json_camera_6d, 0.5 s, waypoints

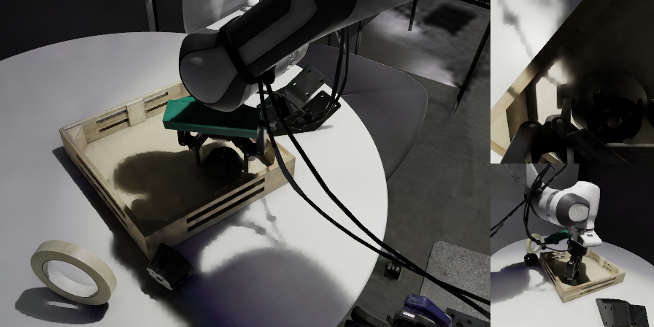R -37 3 918, 1 74 67, -98 -13 15, 73. Camera 650, 0 -73 -68
{"arm": {"position": [-0.037, 0.003, 0.918], "rotation": [-0.198, 0.657, -0.727, -0.980, -0.128, 0.151], "gripper": 0.073}}

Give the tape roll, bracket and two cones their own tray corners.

{"arm": {"position": [-0.041, 0.006, 0.930], "rotation": [-0.219, 0.664, -0.715, -0.976, -0.150, 0.160], "gripper": 0.084}}
